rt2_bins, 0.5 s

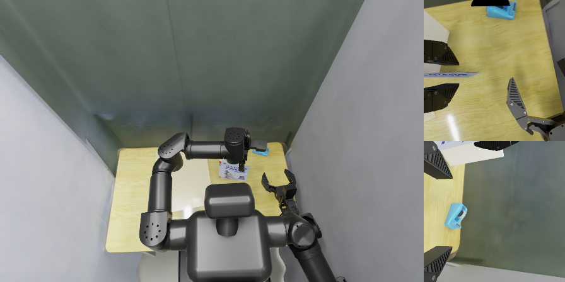R 354 -278 150, 96 14 -24, 14 -99 -2, 108. L 365 -114 189, -5 -9 -99, -98 21 3, 33. Camera -149 36 1289, 52 0 -85, -4 -100 -2

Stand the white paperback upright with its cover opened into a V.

0 128 128 128 128 128 128 0 129 135 174 128 128 128 176
